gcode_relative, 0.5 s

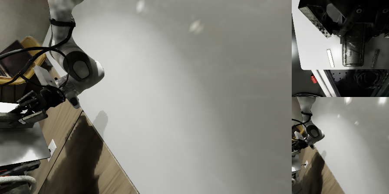R 318 39 95, -64 0 -77, -2 -100 2, 49. Camera 149 -445 511, 84 49 -24, 53 -66 53

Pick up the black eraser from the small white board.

G91 G1 X0.5 Y0.1 Z-0.1 A0.0 B0.1 C-0.1 S9.1
